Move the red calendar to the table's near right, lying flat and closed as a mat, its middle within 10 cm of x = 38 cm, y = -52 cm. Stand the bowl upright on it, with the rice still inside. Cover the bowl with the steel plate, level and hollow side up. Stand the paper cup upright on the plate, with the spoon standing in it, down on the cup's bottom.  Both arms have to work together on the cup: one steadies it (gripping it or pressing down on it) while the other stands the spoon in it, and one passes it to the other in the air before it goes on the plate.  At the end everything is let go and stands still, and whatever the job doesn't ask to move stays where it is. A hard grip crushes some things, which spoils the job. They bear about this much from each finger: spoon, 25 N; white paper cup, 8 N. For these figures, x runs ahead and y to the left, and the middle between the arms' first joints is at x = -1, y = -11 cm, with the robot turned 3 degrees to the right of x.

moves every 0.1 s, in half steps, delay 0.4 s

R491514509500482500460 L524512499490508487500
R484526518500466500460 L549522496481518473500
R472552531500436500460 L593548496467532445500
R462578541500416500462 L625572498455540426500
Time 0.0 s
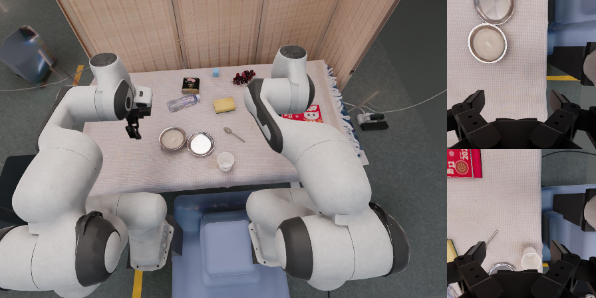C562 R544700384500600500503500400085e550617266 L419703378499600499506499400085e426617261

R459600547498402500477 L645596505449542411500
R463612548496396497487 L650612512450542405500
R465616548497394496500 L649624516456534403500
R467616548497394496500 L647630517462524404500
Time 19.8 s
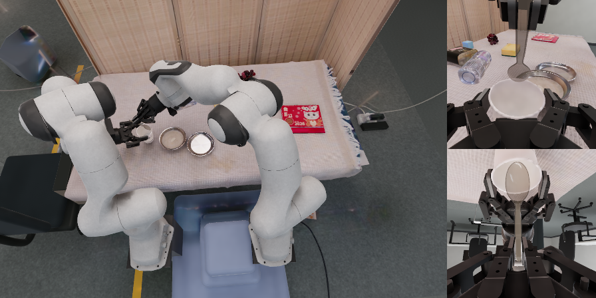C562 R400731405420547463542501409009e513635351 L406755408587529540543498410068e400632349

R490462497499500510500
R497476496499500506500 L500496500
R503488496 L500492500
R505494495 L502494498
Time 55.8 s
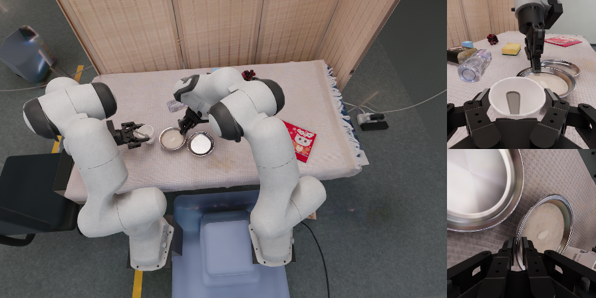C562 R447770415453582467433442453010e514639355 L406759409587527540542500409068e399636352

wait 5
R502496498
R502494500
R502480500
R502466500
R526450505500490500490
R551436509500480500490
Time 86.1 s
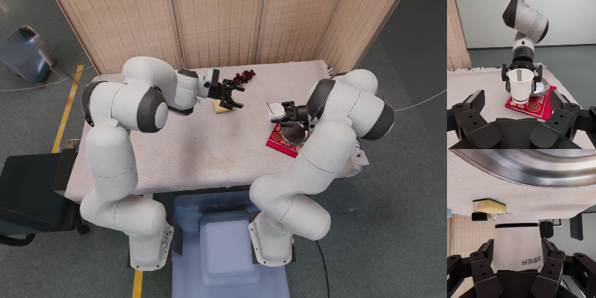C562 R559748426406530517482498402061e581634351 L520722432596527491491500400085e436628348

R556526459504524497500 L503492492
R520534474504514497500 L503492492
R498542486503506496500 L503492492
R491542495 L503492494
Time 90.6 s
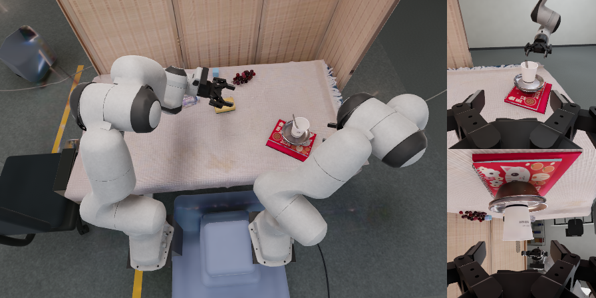C562 R612743400413530539458497409085e597636338 L511719431596527491491499400085e433626346

hold
hold
hold
hold
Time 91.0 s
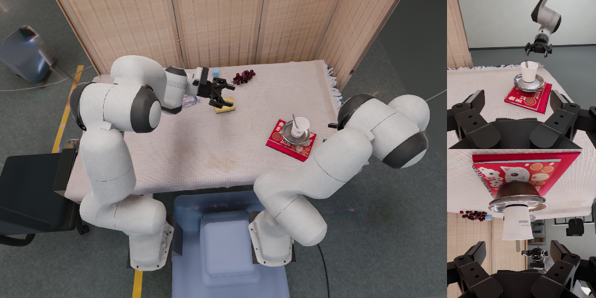C562 R612743400413530540458497410085e598636337 L511719431596527491491499400085e433626346

hold
hold
hold
hold
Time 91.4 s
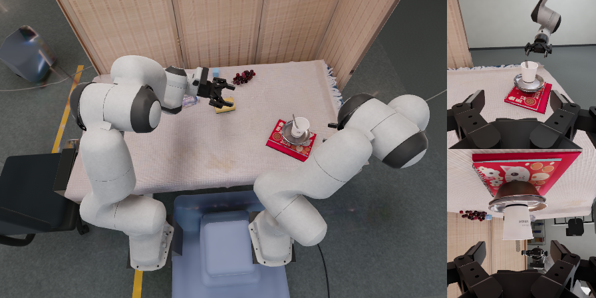C562 R612743400413530540458497409085e598636337 L511719431596527491491499400085e433626346

hold
hold
hold
hold
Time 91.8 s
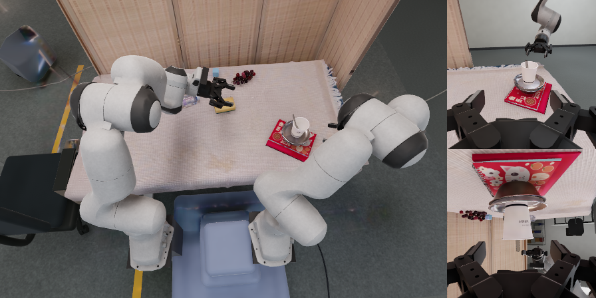C562 R612743400413530540458497409085e598636337 L511720431596527491491499400085e433626346

hold
hold
hold
hold
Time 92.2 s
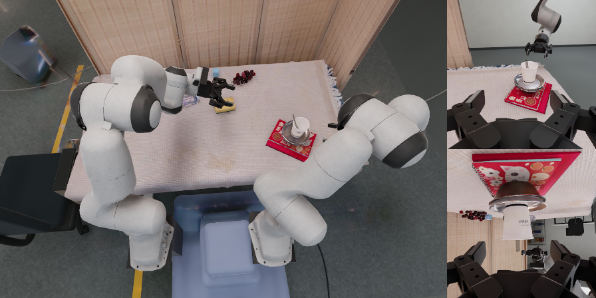C562 R612743400413530540458497409085e598636337 L511720431596527491491499400085e433626346

done
